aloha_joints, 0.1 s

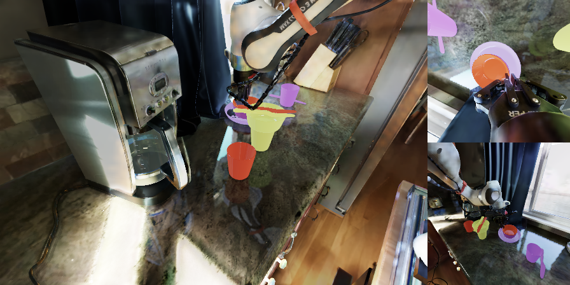R joints -6 22 3 -110 -20 137 -9, 644 -75 68, 8 -22 -97, -33 91 -24, 13. Camera 242 518 426, 55 -58 -60, -73 -68 0
[-0.109, 0.382, 0.053, -1.921, -0.356, 2.388, -0.162, 0.15]

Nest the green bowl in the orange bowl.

[-0.108, 0.378, 0.054, -1.917, -0.354, 2.374, -0.164, 0.36]
